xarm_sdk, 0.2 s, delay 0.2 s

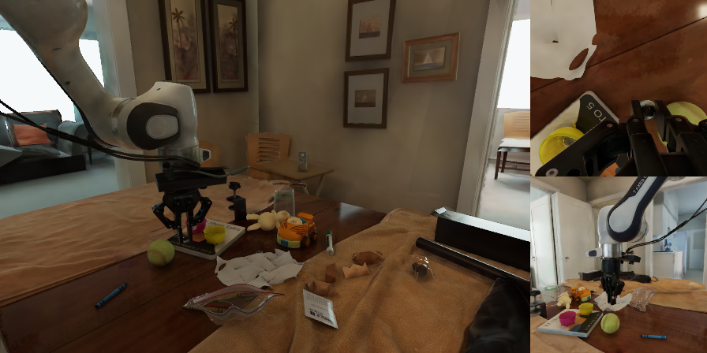R 518 184 83, 0 1 -100, -96 27 0, 18. Camera 207 -453 415, 64 72 -26, 75 -66 -1
arm.set_servo_cartesian([518.1, 183.9, 82.8, -179.9, 0.5, -105.9])
arm.set_gripper_position(172)

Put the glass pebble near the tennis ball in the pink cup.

arm.set_servo_cartesian([580.0, 265.7, 107.9, -180.2, 0.2, -107.9])
arm.set_gripper_position(0)
